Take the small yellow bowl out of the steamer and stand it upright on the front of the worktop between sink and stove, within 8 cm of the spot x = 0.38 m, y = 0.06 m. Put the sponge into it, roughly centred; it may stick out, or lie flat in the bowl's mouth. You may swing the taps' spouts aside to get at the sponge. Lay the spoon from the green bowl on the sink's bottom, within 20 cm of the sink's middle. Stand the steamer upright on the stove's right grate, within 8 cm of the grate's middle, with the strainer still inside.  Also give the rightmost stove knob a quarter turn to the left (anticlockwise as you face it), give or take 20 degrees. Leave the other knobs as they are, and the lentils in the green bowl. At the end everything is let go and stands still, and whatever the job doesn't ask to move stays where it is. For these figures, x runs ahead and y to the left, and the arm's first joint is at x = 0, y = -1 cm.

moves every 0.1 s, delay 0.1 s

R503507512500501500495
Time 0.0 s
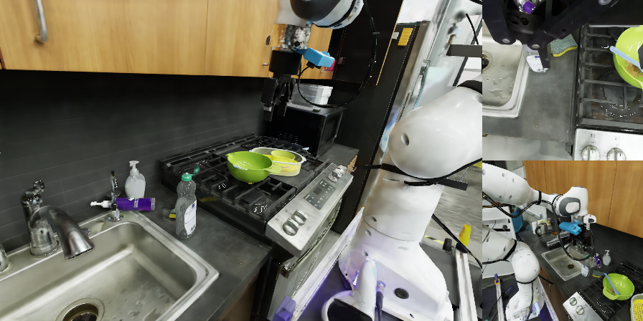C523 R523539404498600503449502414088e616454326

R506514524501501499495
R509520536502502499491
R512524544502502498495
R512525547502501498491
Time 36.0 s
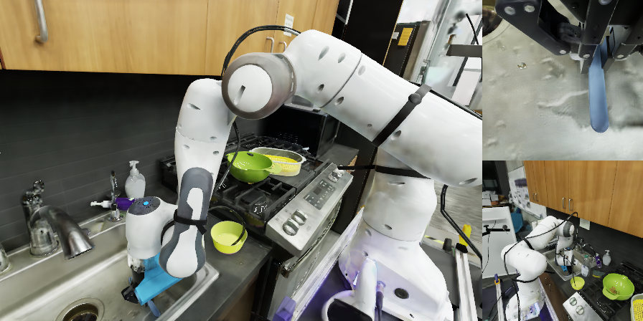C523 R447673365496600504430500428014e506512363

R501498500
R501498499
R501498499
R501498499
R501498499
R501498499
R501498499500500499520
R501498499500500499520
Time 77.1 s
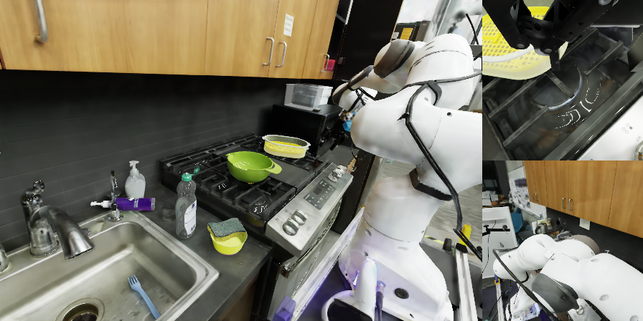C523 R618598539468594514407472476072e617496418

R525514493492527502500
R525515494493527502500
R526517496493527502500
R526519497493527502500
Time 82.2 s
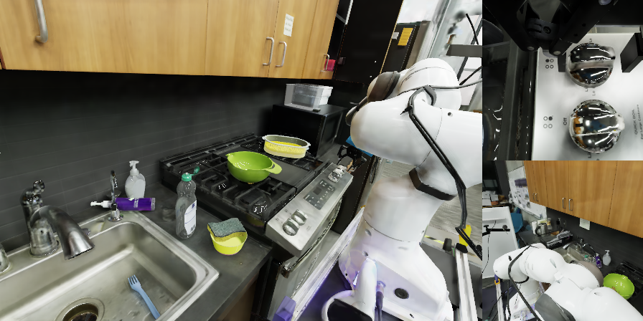C523 R647621535474595516423470556054e621514422

R503503507502500499460
R503504506502500499460
R503504506502500499460
R503504506502500499460
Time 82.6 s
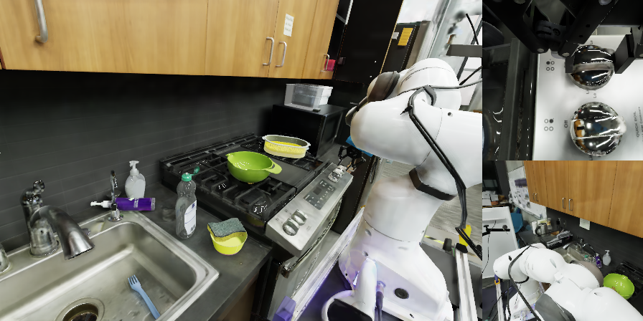C523 R647621535474595516423469557046e621514422

R503504506
R503504506
R503504506
R503504506
R503503504504493497490
R503502503506485496490
R503502503510470493490
R503502503513458491490
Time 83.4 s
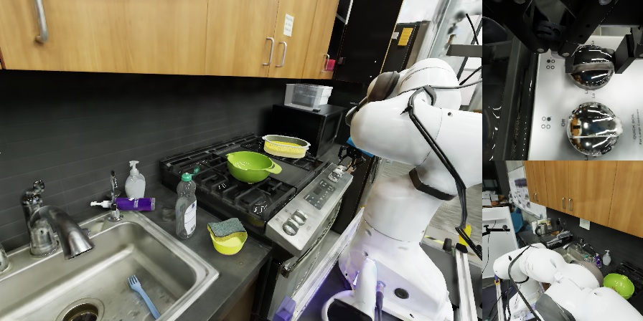C523 R647621535474595516419469549046e621514422

R503502503516447489490
R502501504518441488490
R502501504519437488490
R501501504519435488490
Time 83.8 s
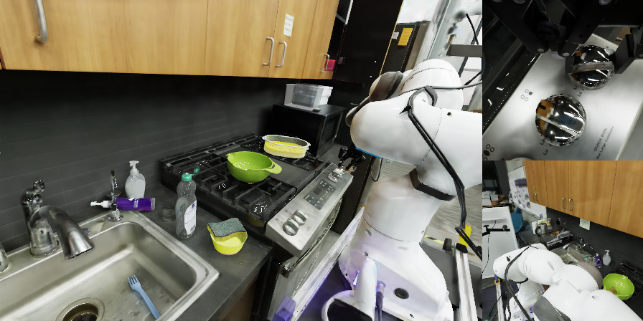C523 R648621535475596516403475499046e622514421

R500501504519437489490
R500501504518440489490
R499501503515450491490
R499501503512460493490
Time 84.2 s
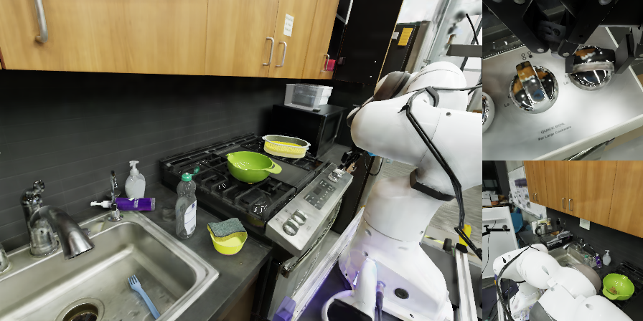C523 R648621535476596516421490440046e625515420

R498501503508474495490
R498501502505484497490
R498501502503491499490
R498500502503494499490
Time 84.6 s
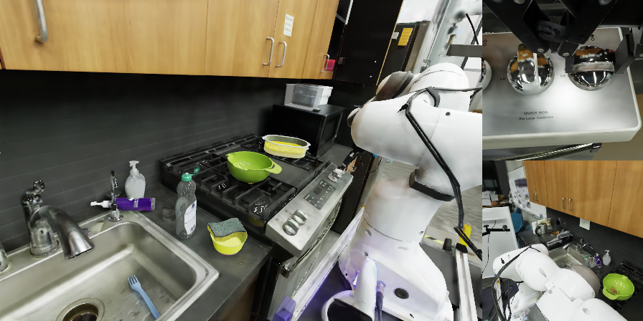C523 R649621536476595517437498422046e626515419

R498500502502495500490
R498501502502496500490
R498501502502497500490
R498500502
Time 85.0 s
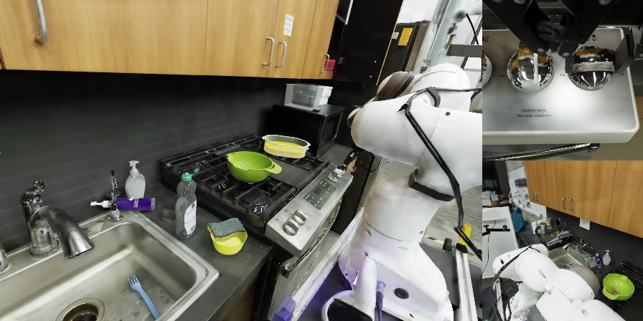C523 R649621536476595517440499420046e626515419

R498500502
R498500502
R498500502
R498500502
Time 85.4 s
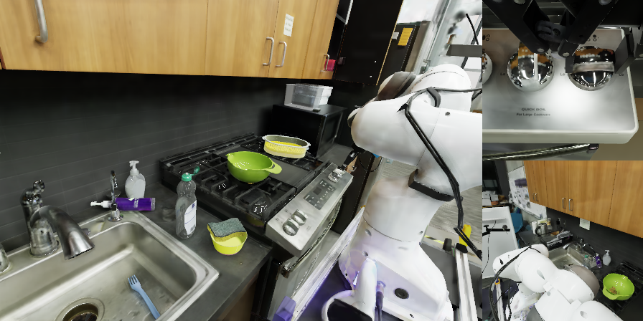C523 R649621536475595517441499419046e627516419

R498501502
R498500502501500500518
R498501502501500500518
R498501502500501500518
R498500499499500500512
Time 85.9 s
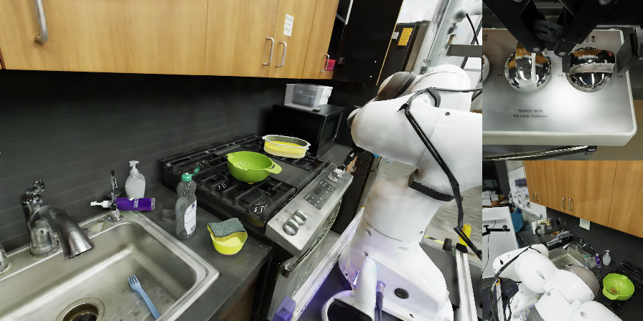C523 R648622537475595518441501419056e627516419

R501497497
R502495497
R502495497
R501496497
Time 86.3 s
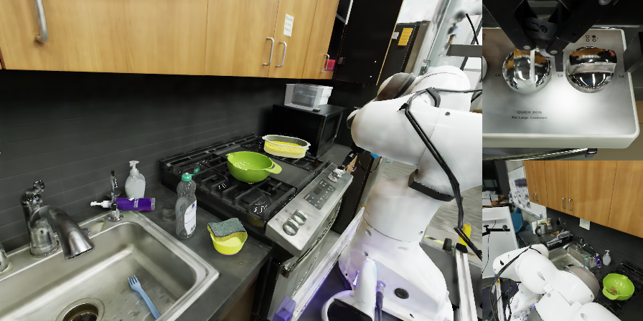C523 R648622537475595519441501419064e627517419

R501497496
R500497496
R500498495
R500498496
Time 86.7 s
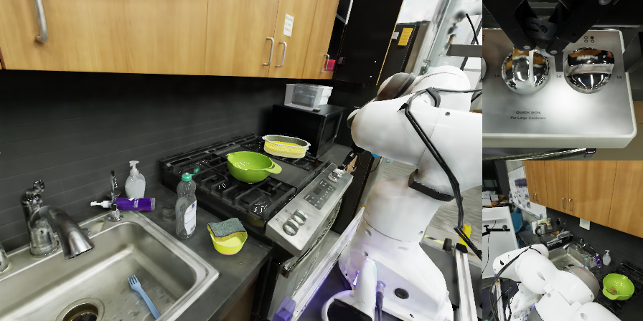C523 R648622537475595519441501419064e627517419

R504483494
R507468492
R510457490
R510452487
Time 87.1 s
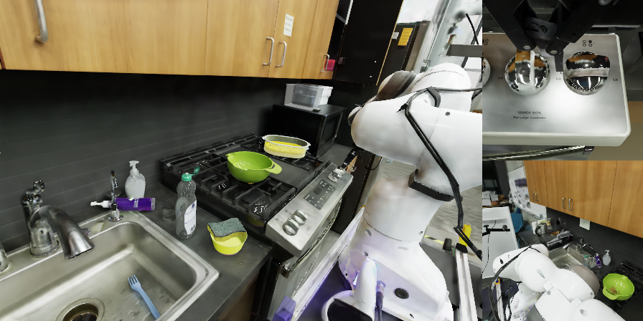C523 R650617537476595518442501419064e627514419

R506466486
R500482486499501503500
R496496489500501503500
R493504491500502503500
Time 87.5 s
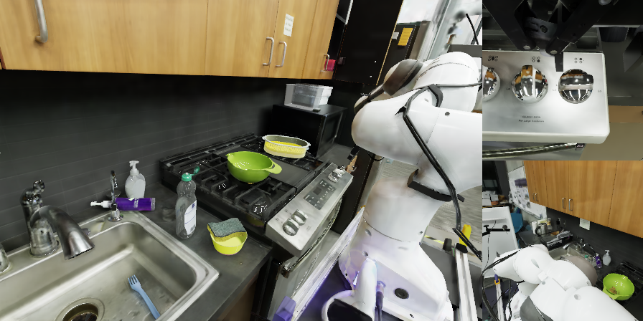C523 R654606535478596517442501418064e627507417

R493505493500502503500
R494503495501502503500
R497500498501502502500
R498498500
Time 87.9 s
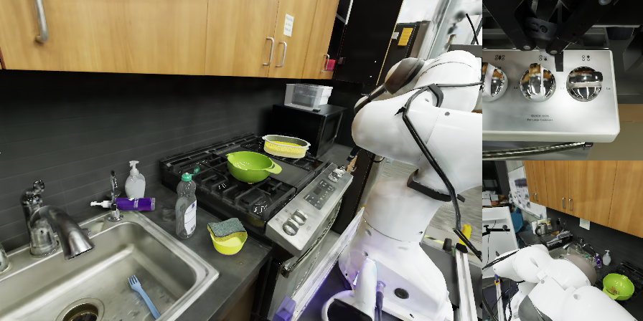C523 R652607533476596516442499419064e628506416

R499498501
R498499502
R498500502
R499501502
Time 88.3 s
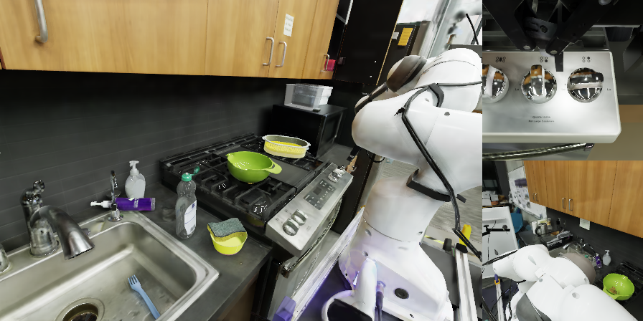C523 R652607533476595517441499419064e628505416

hold
hold
hold
hold
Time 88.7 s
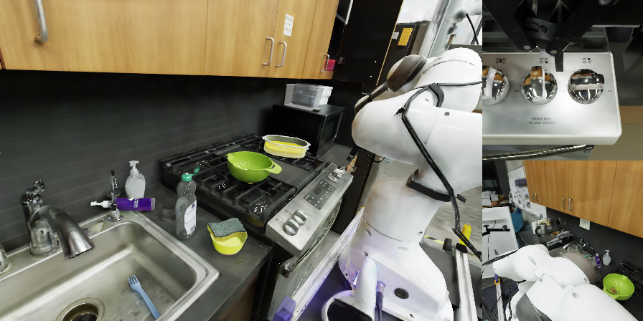C523 R652607533475595517441499419064e628504416

hold
hold
hold
hold
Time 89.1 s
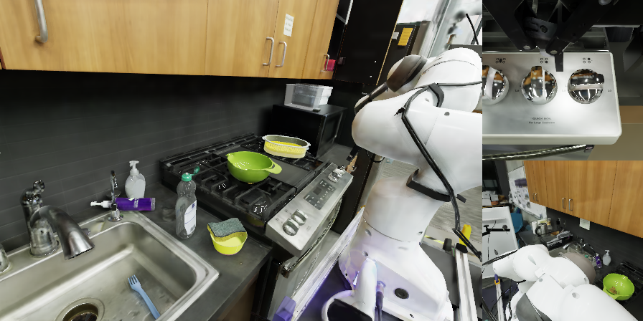C523 R652607533475595517441499419064e628504415

hold
hold
hold
hold
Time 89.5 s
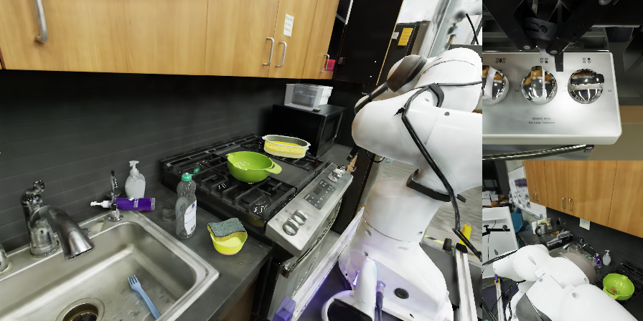C523 R652607533475595517441499419064e628504415

hold
hold
hold
hold
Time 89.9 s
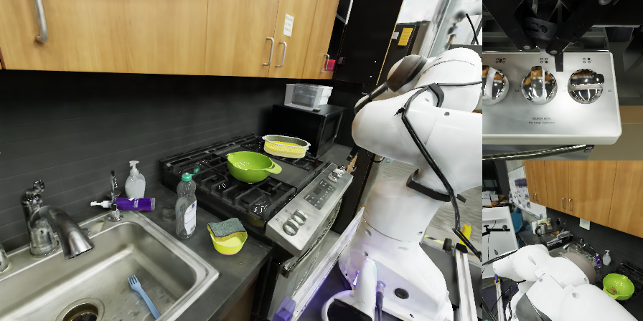C523 R652607533475595517441499419064e628504415

done
